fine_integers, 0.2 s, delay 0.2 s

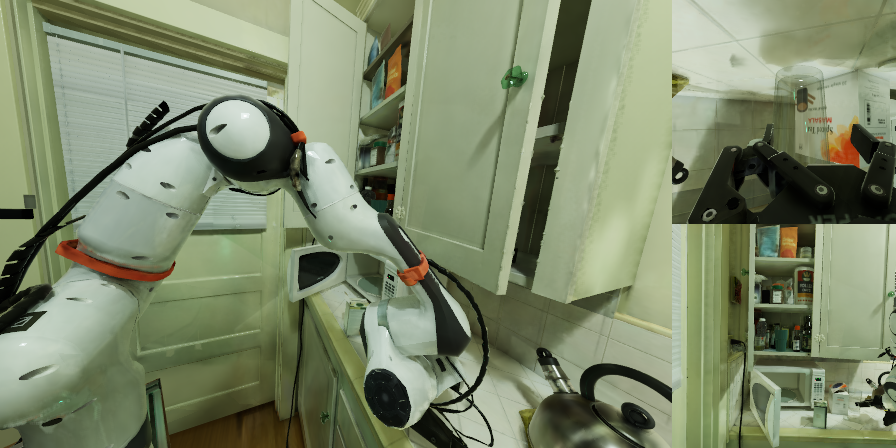R 607 -292 82, 91 6 -41, -7 100 -1, 85. Camera 59 -418 496, 71 69 -13, 70 -71 7
60711,-29247,8168,-699,19922,363,8457

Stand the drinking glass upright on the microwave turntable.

63954,-29865,6801,-489,20249,358,8422
